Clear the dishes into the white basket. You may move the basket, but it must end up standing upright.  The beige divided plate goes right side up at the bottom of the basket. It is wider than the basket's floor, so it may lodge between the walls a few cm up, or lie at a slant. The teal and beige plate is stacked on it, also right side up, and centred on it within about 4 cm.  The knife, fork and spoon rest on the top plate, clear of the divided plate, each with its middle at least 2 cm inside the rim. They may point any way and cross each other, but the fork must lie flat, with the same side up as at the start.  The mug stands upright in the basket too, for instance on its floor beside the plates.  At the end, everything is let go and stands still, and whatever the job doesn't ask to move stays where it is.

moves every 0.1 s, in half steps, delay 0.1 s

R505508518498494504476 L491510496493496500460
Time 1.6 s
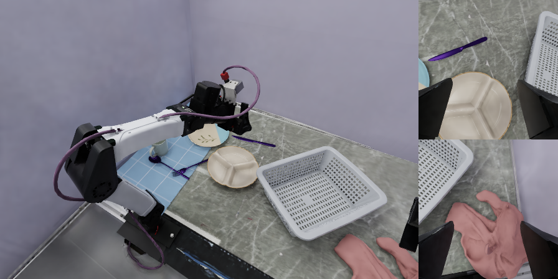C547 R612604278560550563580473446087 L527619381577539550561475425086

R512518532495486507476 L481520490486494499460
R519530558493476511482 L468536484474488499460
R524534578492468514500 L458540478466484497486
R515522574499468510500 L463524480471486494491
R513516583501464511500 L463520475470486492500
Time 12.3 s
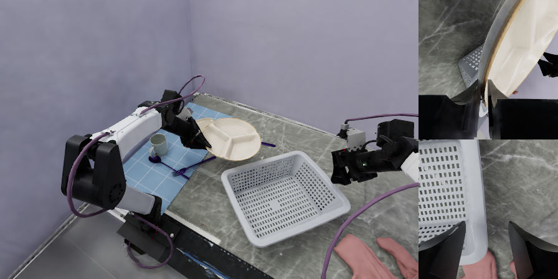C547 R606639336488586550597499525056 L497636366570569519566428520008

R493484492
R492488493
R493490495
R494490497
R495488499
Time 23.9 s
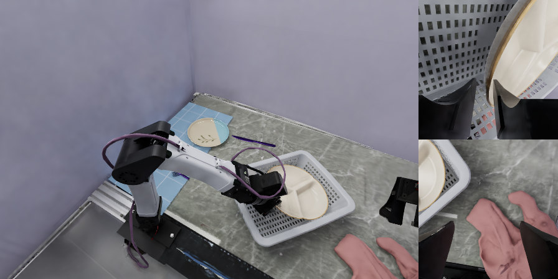C547 R617620296522576562595499468086 L552662320549581532570441540023

L520464502503500489500
L516456500503498489500
L510446494503498489500
L504436491503498489500
L500414491502498487500
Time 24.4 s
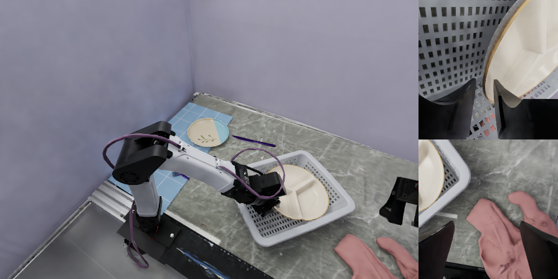C547 R617620296522576562595499468086 L551662320548582532571443541023

L497394490503498485500
L498372492503496482500
L502358496502494480500
L502358524506488474500
L494366550506482471500
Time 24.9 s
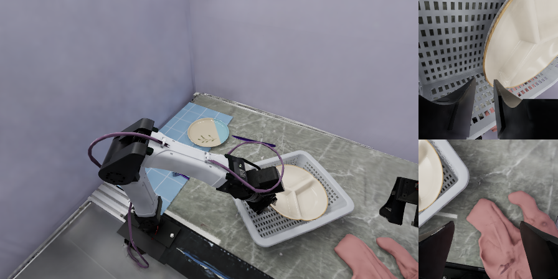C547 R617620296522576562595499468086 L546653319546583531573445541023

L483394574510476469500
L479414593512472468500
L478432595513472470500
L480444594515474470500
L488440596518474467500
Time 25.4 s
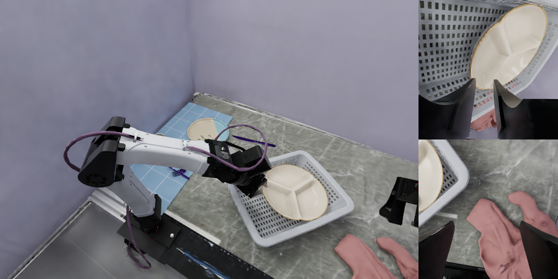C547 R617620296522576562595499468086 L538645330546580538564441549023

L492434599520476463500
L503432574520482466500
L503432574521486468500
L501434578522486467500
L491440593523484468500
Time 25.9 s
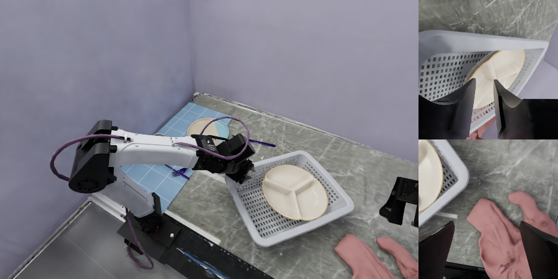C547 R617620296522576562595499468086 L531645345545576547553435555023

L482446598522482469500
L484448590522486469500
L485452582521488472500
L477466577521484476500
L474476575521482481500
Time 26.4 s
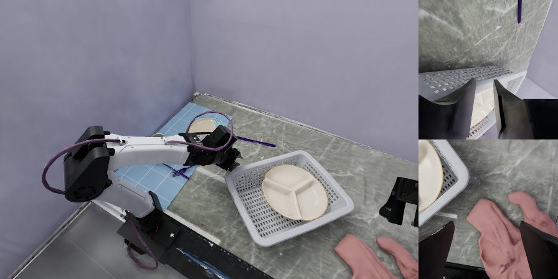C547 R617620296522576562595499468086 L521649361540572556542431559023

L474474575524480477500
L493456560524486477500
L492454562526484476500
L490454568528480477500
L475468577529474479500
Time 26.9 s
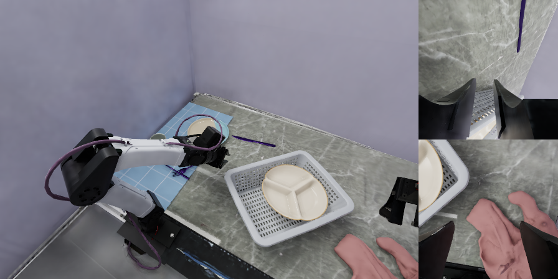C547 R617620296522576562595499468086 L513656369533571561535430562023

L481462568526478481500
L482462573529476481500
L480466578530474483500
L466480589529468486500
L475474574525472488500
